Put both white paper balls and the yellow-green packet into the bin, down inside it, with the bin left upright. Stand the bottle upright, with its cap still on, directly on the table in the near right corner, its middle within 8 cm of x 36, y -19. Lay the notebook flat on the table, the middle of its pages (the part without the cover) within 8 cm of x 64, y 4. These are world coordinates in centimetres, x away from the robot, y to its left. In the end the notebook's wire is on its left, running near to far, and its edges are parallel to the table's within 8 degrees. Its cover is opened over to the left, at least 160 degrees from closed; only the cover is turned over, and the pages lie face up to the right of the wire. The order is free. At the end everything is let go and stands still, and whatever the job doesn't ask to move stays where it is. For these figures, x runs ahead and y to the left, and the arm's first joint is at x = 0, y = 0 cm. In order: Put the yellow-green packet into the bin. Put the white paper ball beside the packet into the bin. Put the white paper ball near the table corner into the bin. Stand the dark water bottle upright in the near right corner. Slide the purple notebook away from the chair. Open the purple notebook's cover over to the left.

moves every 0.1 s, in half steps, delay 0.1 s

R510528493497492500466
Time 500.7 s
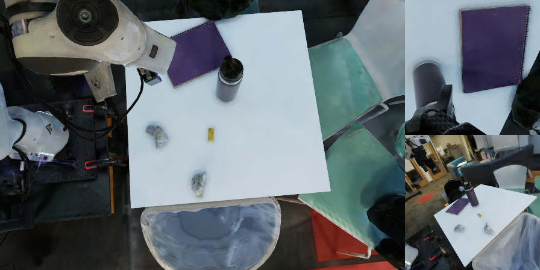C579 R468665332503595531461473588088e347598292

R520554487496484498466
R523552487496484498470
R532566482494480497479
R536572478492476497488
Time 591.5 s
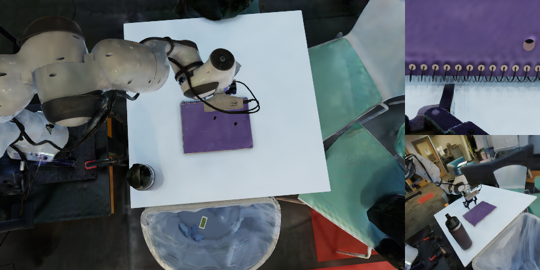C579 R515776343500600501400500494075e430636309

R491444437502542520460
R490468430503548521464
R493486428505552523474
R496492430505554523483
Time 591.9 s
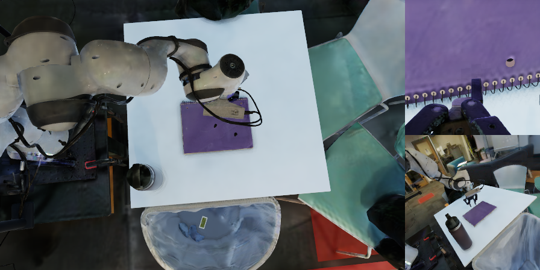C579 R514769334492600505401491515038e428632305

R499492433505554523492
R501492436505552523500
R504494436505552523500
R504496436507552523500
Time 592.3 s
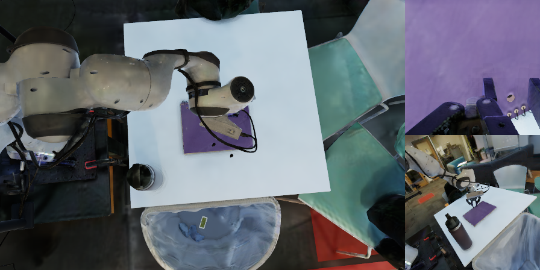C579 R514767323484598511410481539030e429633300

R507500437509554522500
R509502435510554520500
R509502435510554520500
R507500437513552520500
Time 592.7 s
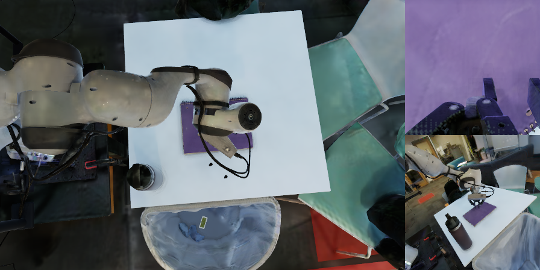C579 R514766313481596522425472560030e429634294

R507500437513552520500
R507500437515552519500
R507500437516552518500
R507498439518552516500
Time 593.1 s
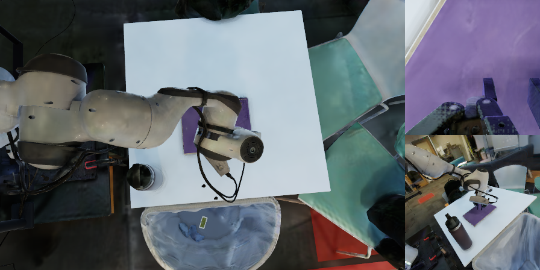C579 R515765303482592534445462574030e429635287

R507498439518552516500
R507496439518552516500
R507496439518552516500
R505498441518550516500
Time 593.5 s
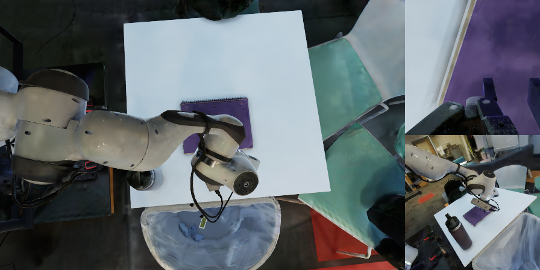C579 R516764292488588546468453582030e428636280

R505500446519546515500
R505502461515536513500
R504514480511524512500
R504524496507514510500
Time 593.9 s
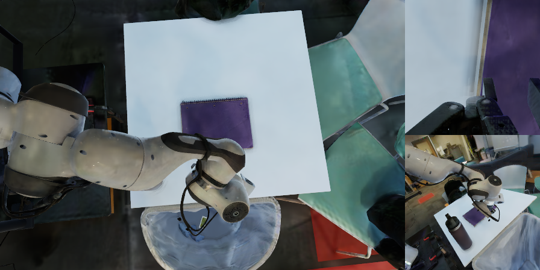C579 R516764284495584554487446583030e427637275

R504528507505510509500
R505530509504506507500
R505528506504506507500
R507526505503506506500
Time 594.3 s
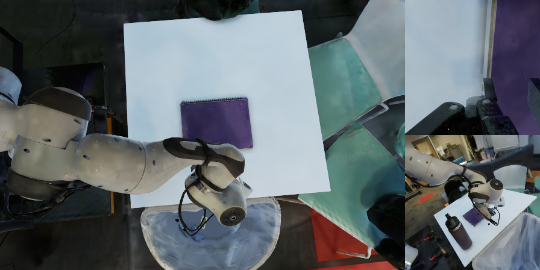C579 R516767285495583556490444582030e428639274

R508526503503506506500
R510524502501506504500
R508520500501506504500
R510514499
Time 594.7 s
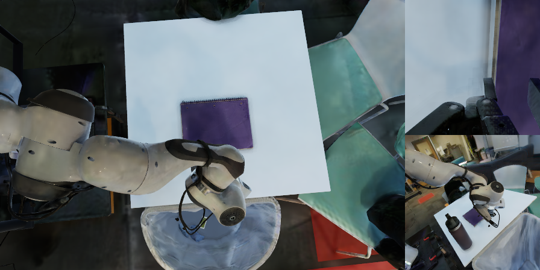C579 R516769285495582557491443582030e429641274

R510510499
R510508499
R508508500
R507508499
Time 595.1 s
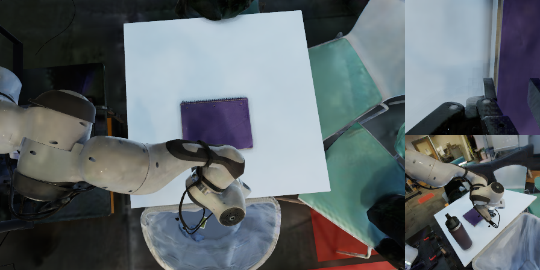C579 R516770285495582557492443582030e429641274

R506508500
R504506502
hold
hold
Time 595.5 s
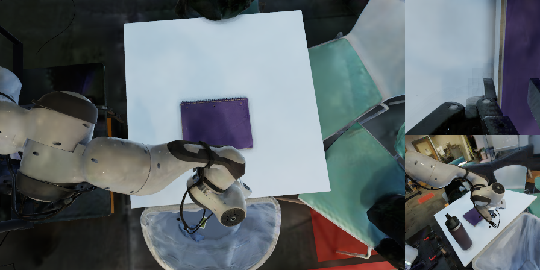C579 R517771285495582557494443582030e429642273

hold
R496496501
R496496501
R494498500
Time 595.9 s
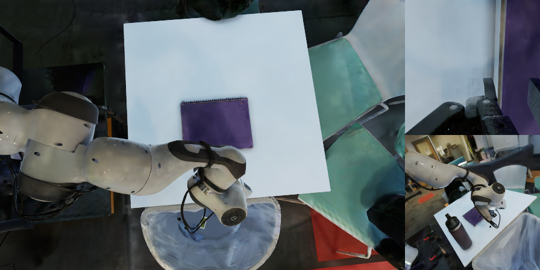C579 R517771286495582557494443582030e430643273

R494498500
R496498498
R496498498
R497498497
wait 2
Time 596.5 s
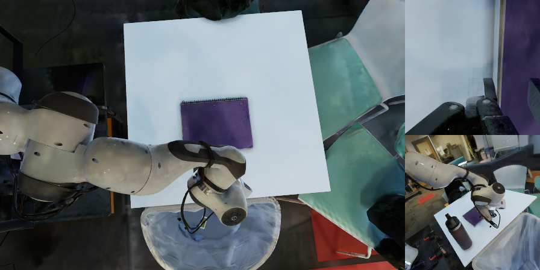C579 R517771286495582557494443582030e430643273

hold
R498510504
R497522508
R496532517
R496538522500500497500
R499534528
R502526528
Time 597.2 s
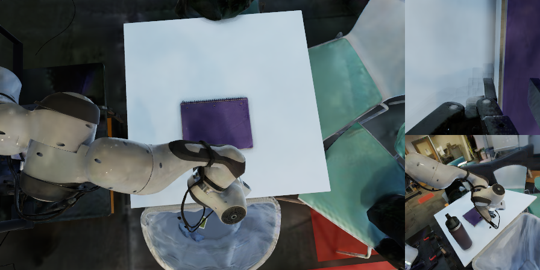C579 R516774288493581558494442581030e430644274

R503518521
R502512520
R502512520
R501512518
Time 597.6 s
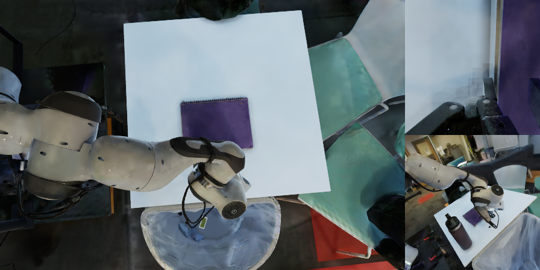C579 R516775290493581558493442581030e431645274

R500510521
R499508523
R499508523
R499506517
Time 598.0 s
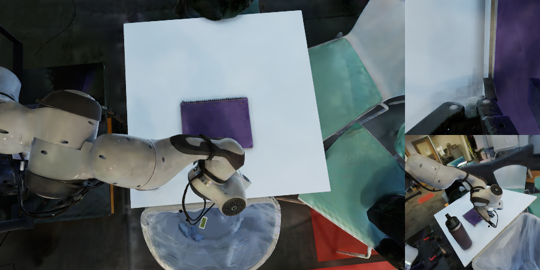C579 R516776292493582557493442581030e431645275

R499504514
R499504511
R499504511
R499504511
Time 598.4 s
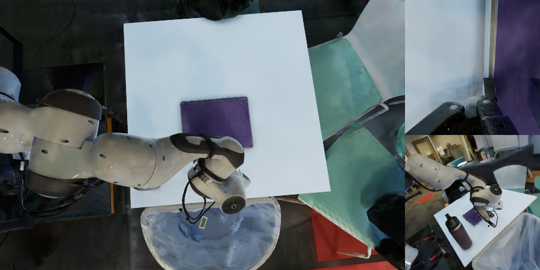C579 R516776293494582557493442581030e431644275

R498502510
R497500506
R496500504
R496500504
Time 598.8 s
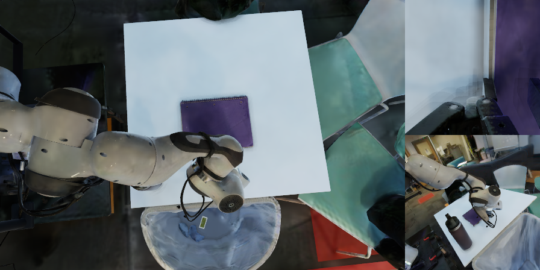C579 R517776294496582557494443582030e431644276

R496500501
hold
hold
hold
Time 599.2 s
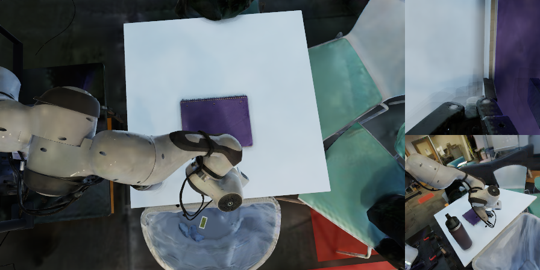C579 R516776294496582557493443582030e431643276

R500494503
R500486508
R498480513
R499472517
R501466518
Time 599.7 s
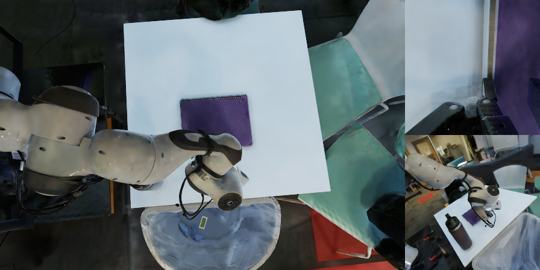C579 R515775296495582557493443582030e430642277

R502462517
R502460517
R501458518
R500456521
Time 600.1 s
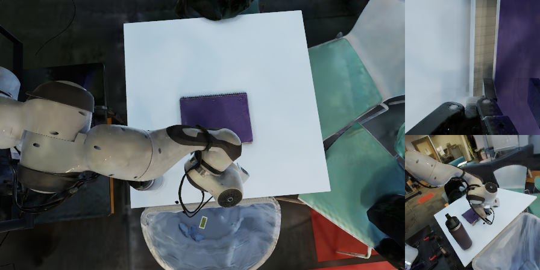C579 R516771298496582557491443581030e429639278

R499454523
R499444531
R498434537
R496418549
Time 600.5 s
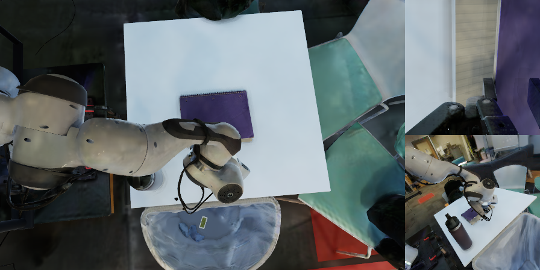C579 R516765302496582557491443582030e427634280

R493404558498502504500
R490396575486502505500
R486392586474504505500
R483400594460504501493
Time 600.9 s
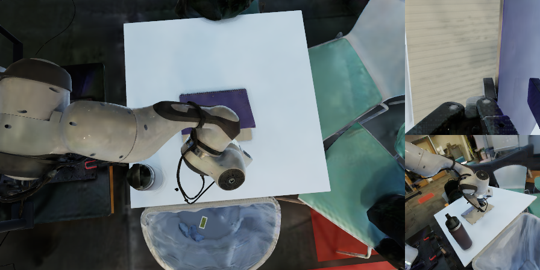C579 R516752312496584554491445583030e422626287

R482412593450504499493
R482428584448504499493
R484442574449504498500
R489458553458504498500
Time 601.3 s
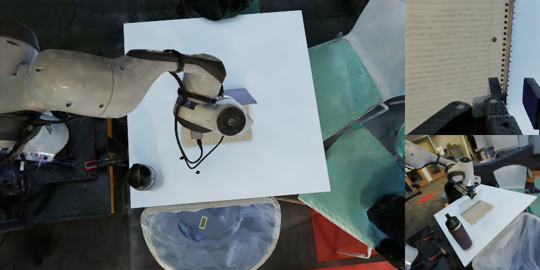C579 R513740330496594534490466594020e415617299

R495470542462506497494
R500480533468506497494
R506484527469506496500
R509486524473506497500
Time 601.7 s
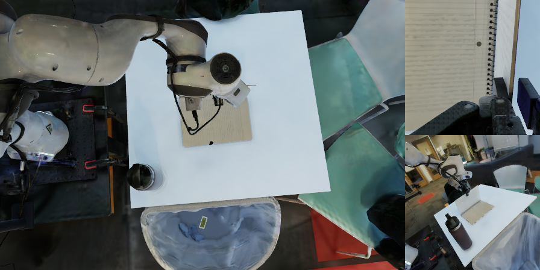C579 R511737339497598518489482598014e410613307

R511488517478506496500
R514488512480506496500
R517488506482506498500
R518488505483506496500
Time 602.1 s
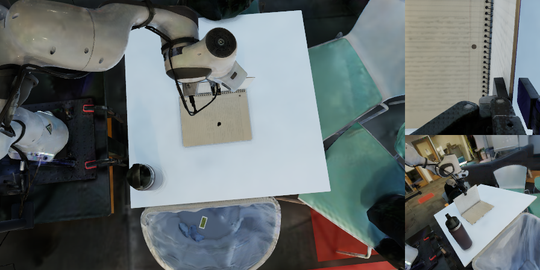C579 R509736343498600510489490599014e409613310

R520488507485506498500
R520486507485504498500
R520486507485504498500
R521488502486504499500
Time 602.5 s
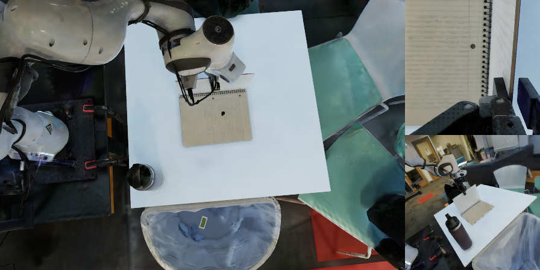C579 R509736346500600505489495599014e409613312

R521490497489506499500
R522490491490506501500
R522492488490506501486
R520492487491504502486
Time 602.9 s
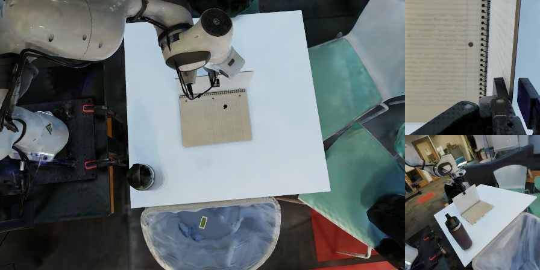C579 R509735347500600503490497599011e409613313

R520492490493504501489
R520494492494504500500
R519498497
R513500499
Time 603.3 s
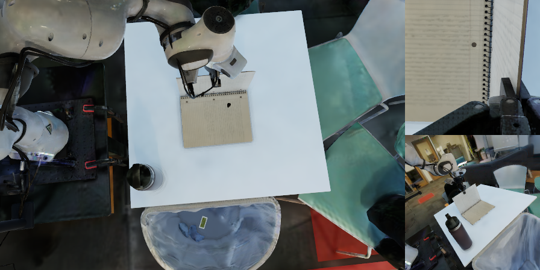C579 R511734345500600500492500600003e409614313

R507502502
hold
hold
hold
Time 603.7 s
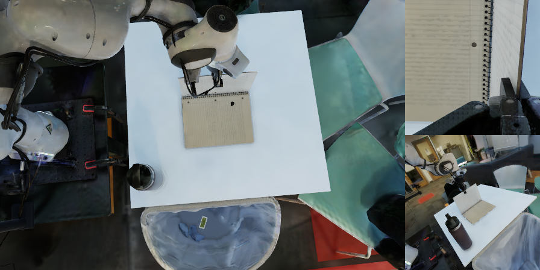C579 R512735346500600500492500600003e410614314

hold
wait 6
R497502530494498500526
R496506558489498499526
R497506559489500499524
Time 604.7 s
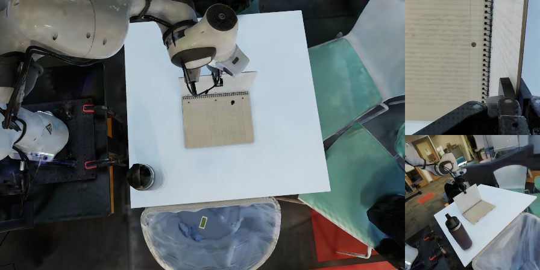C579 R512734347500600498491502600010e410615315

R497522571484502501523
R498538569482504501514
R501550575479504500505
R503546560484504501500
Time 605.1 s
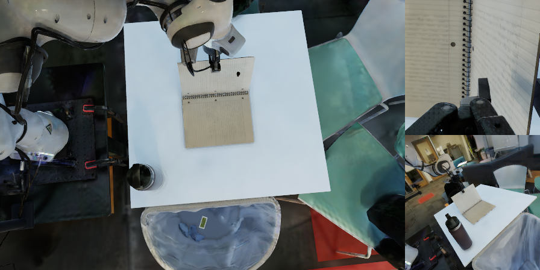C579 R510736360502599490491510599037e411617321

R506552560483502499515
R506558557482504501516
R506564563479504500513
R506556551483504499500
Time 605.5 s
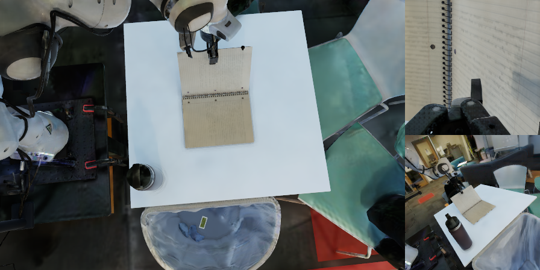C579 R509741369502598482491519598053e413622328

R508566550483502499507
R509576546480502499508
R509586546477504499506
R510574537483504499500
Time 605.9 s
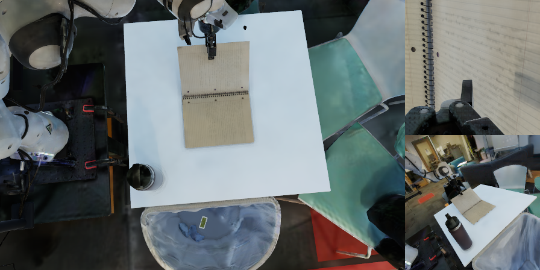C579 R508749377503596473491527596060e416630336

R510582534489502499500
R510588529493502501500
R510596529493502501500
R510580520494504500500
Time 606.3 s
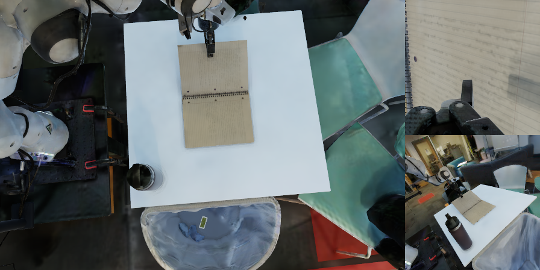C579 R508760383503595469491531595060e419639342

R509580519
R508572517
R508568515
R508562515
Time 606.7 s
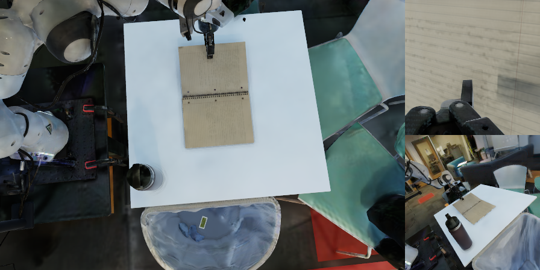C579 R508769386503594467491533594060e421646346

R508554512
R508540517
R506528519
R505520523
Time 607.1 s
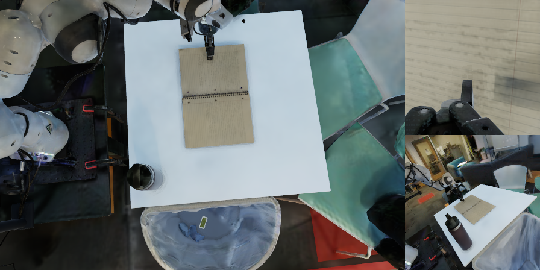C579 R508774388503594467491533594060e422651347

R502516523
R499514520
R498516518
R497518514
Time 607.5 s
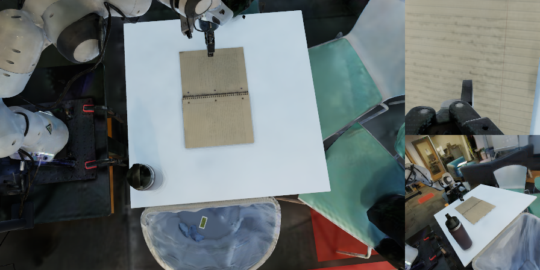C579 R508773391504594467491533594060e422652348

R497518508
R497520503
R497520500
R497518500
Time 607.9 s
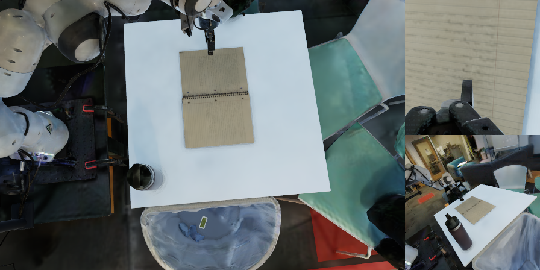C579 R509773392504594467491533594060e422653349

R496518498
R497516500
R497512500
R499506501
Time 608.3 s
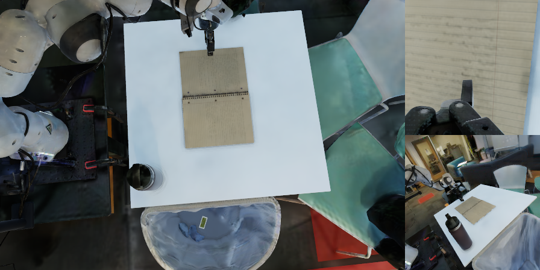C579 R508775392504594466492534594060e422655349

hold
hold
R500470500501500501527
R499442499501498501527
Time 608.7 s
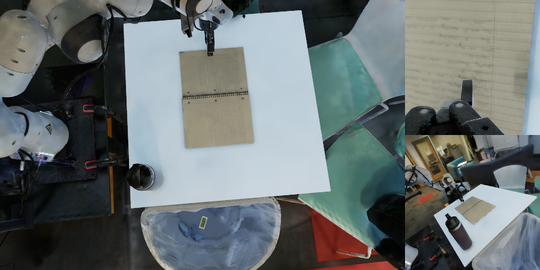C579 R508775392503594467493533594063e422655349

R497402500501498501524
R493366498501498501515
R489360497500496503507
R483368494
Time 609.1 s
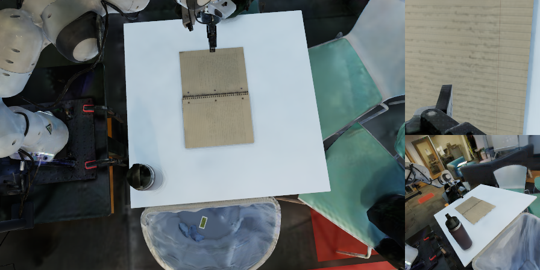C579 R511761393503594467495533594087e421650348

R479414492500496503500
R476456492500496503500
R475486490498494504500
R475500488498494504500
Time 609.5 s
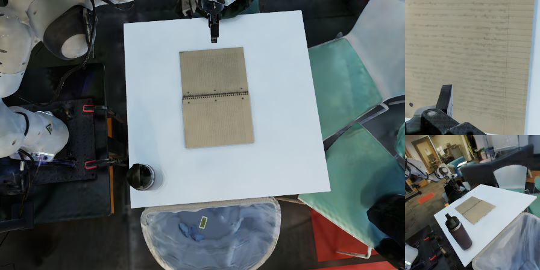C579 R511751393503594467495533594087e419644347

R478500488498494504500
R481496491
R488494492
R492496494
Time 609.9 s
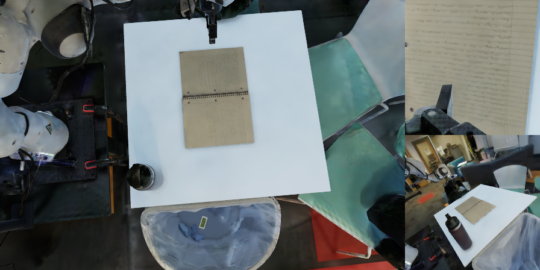C579 R509750392502594467492533594087e418642346

R497500497
R501504499
R504506502
R504506502
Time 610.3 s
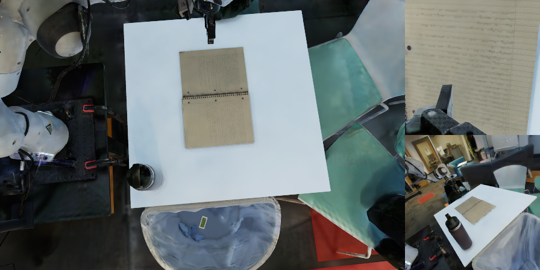C579 R507750392502594467492533594087e417641346

R506504503
R506502503
R504502502
R504502502
R504502502
R503502503
R503502503
R503502503
R503502503
R504502502
R504502502
R504502502
R503502503
R503502503
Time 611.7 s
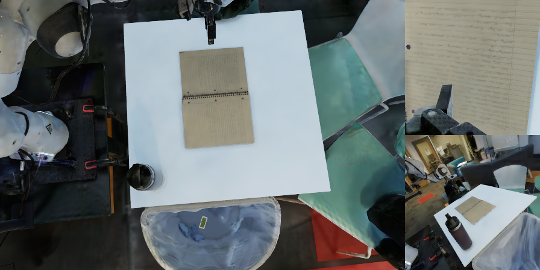C579 R508750392503594467492533594087e417641346

hold
hold
hold
hold
